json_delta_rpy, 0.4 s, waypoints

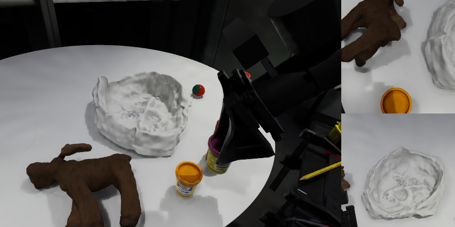R 266 214 130, 55 35 -76, 54 -84 1, 47. Camera 213 468 348, 45 -69 -57, -78 -62 13

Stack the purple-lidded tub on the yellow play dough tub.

{"arm": {"position": {"x": 31.8, "y": 21.2, "z": -6.4}, "rotation": {"roll": 1.2, "pitch": -1.3, "yaw": 0.9}, "grip": 0.42}}
